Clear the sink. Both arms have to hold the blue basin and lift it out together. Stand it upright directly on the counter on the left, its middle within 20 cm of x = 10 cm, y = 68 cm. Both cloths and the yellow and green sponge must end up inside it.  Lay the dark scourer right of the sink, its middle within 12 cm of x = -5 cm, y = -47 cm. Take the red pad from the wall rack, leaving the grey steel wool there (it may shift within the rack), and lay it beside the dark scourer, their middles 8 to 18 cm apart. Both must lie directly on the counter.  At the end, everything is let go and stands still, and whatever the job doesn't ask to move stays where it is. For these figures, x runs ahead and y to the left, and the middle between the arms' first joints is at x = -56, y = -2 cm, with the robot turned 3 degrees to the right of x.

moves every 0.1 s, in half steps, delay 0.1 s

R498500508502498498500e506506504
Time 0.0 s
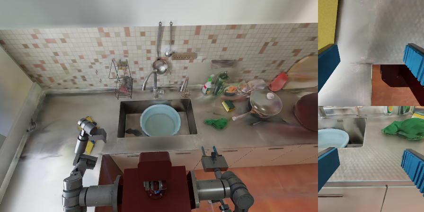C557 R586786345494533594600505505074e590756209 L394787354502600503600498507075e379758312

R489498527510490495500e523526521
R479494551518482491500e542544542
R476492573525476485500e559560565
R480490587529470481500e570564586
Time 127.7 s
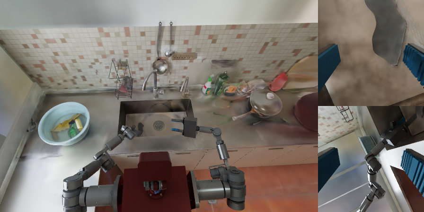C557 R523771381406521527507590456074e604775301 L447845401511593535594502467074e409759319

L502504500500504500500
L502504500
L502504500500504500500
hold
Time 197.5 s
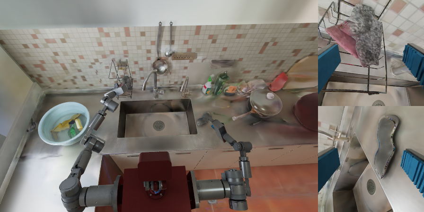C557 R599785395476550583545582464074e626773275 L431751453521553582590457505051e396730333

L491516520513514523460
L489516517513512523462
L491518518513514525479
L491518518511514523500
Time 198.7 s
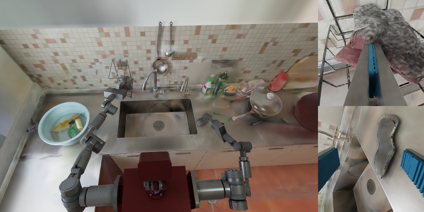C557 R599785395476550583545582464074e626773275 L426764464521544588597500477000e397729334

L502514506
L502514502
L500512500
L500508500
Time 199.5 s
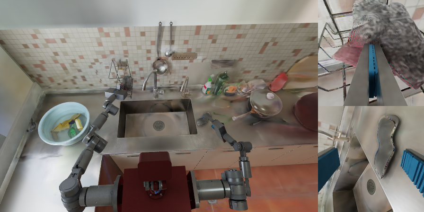C557 R599785395476550583545582464074e626773275 L428765464519542588598499479000e400730333

L501502484496486504500
L503502482496486502500e517534489
L503500480496486502500e521532489
L503500480496484500500
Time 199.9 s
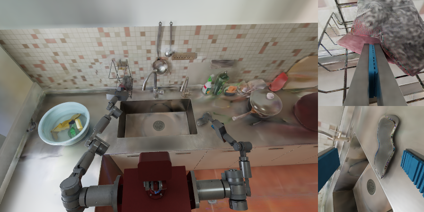C557 R599785395476550583545582464074e626773275 L426767460508547588600500491000e402736331

L501502482496484500500
L502490490498492502500
L502478496
L500472498
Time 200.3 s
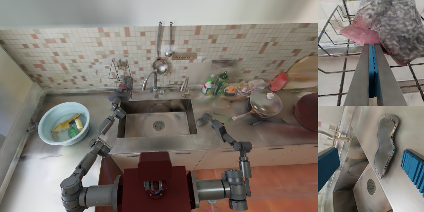C557 R599785395476550583545582464074e626773275 L427766458502549587600500498000e404738331

L500478500
L506490496498504500500
L514494493496508500500
L514494495496508500500
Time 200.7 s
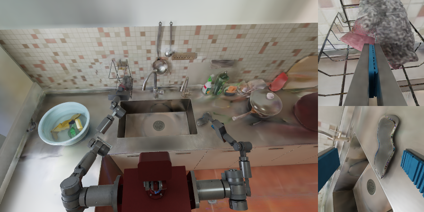C557 R599785395476550583545582464074e626773275 L429763457505550586600500495000e403737331

L514494495496508500500
L512496495496508500500
L510496495496506500500
L508496496498504500500
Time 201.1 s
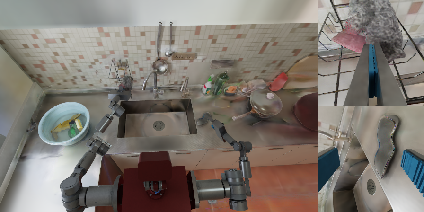C557 R599785395476550583545582464074e626773275 L431762456509553584599499489000e402736332

L508496496498504502500
L508498496498506502500
L508496498
L506498498498504500500
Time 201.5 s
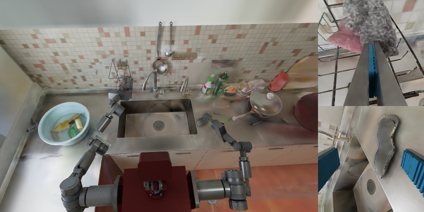C557 R599785395476550583545582464074e626773275 L433761455512554583599500486000e402734332

L506498496
L506496496498502500500
L506498498498504500500
L504498498
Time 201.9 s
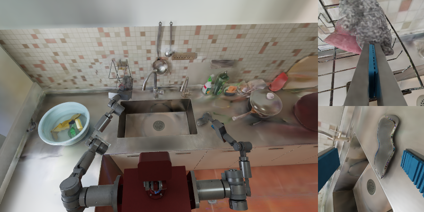C557 R599785395476550583545582464074e626773275 L435760454514555582599500483000e402733332

L504498498498502500500
L504498498
L504498498498502500500
L504500498
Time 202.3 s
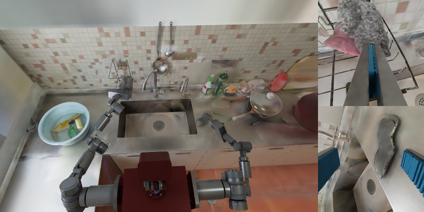C557 R599785395476550583545582464074e626773275 L435759454515556582598500482000e402732333

L504498498500504500500
L504498498
L506498498498502500500
L506498498
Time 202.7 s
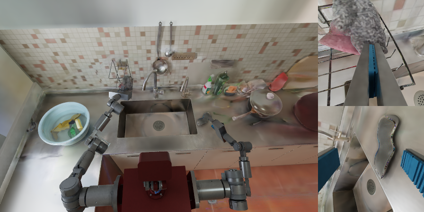C557 R599785395476550583545582464074e626773275 L436759454517556581598500480000e401732333

L504498498500502500500
hold
hold
hold
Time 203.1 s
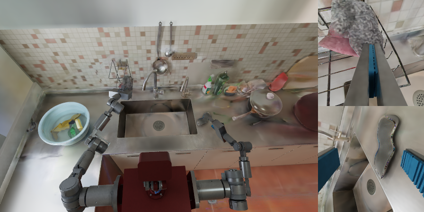C557 R599785395476550583545582464074e626773275 L437759454517556581598500479000e401731333

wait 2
L494500510502502502500
L485500517506502504500
L479504519508500504500
L487502511
L487502511504500504500
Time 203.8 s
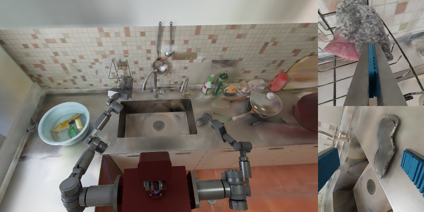C557 R599785395476550583545582464074e626773275 L434759457517554583598503478000e401731333

L483502517508502506500
L481504519508502506500
L489502511
L489500513506500502500
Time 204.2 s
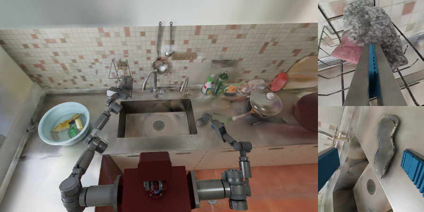C557 R599785395476550583545582464074e626773275 L430761460515552584597508478000e401730333

L483500517508502504500
L483500517506502504500
L487502511504500502500
L498508508
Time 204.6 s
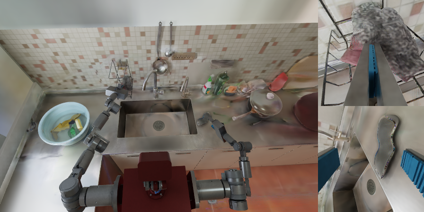C557 R599785395476550583545582464074e626773275 L427761463514548587597512478000e402729334

L500514508
L500514506
L502508504
L502506502
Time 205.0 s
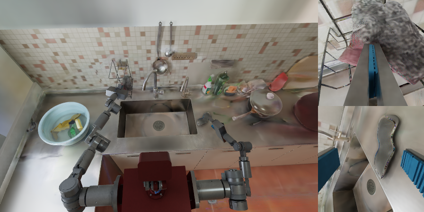C557 R599785395476550583545582464074e626773275 L427764464514547587597512478000e403728334

L500510502
L500512502
L502510500
L502510500
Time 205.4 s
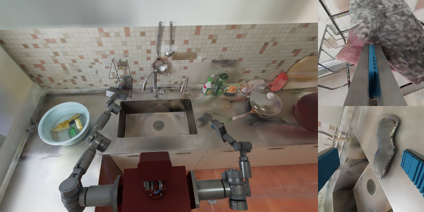C557 R599785395476550583545582464074e626773275 L427765465514547587597512477000e405727334

L500510500
L500506500
L500506500
L500506500
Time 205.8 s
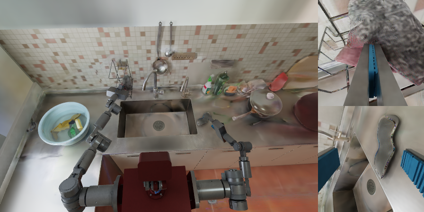C557 R599785395476550583545582464074e626773275 L428765465515546588597512477000e405727334

L500508498
L498508498
L498506500
L500506498
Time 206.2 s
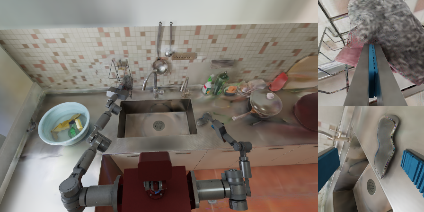C557 R599785395476550583545582464074e626773275 L428765466515545588597512477000e405728334

L498506494
L498506492
L496508494
L498508496
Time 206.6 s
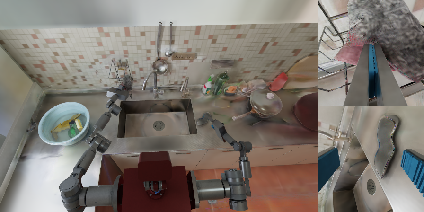C557 R599785395476550583545582464074e626773275 L428765465515545588597512477000e404730334

L498506496
L498506494
L498506494
L498506494
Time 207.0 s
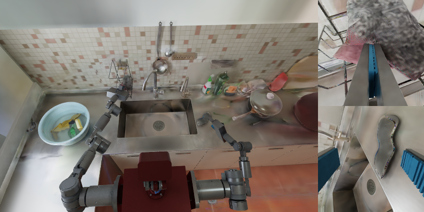C557 R599785395476550583545582464074e626773275 L428765464515545588597512477000e403732333

L498506494
L498506494
L498506496
hold
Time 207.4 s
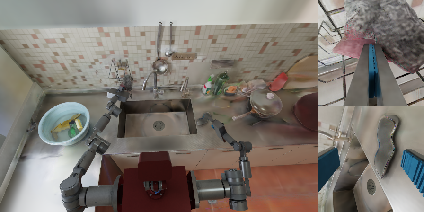C557 R599785395476550583545582464074e626773275 L428767463515546588597512477000e402733332

hold
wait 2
L498500498
L498500496
L500502494
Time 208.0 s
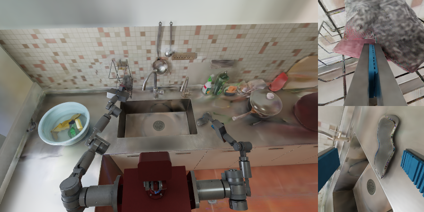C557 R599785395476550583545582464074e626773275 L428766462515546588597512477000e401734332

L500502494
L498502494
L498502496
L500500496
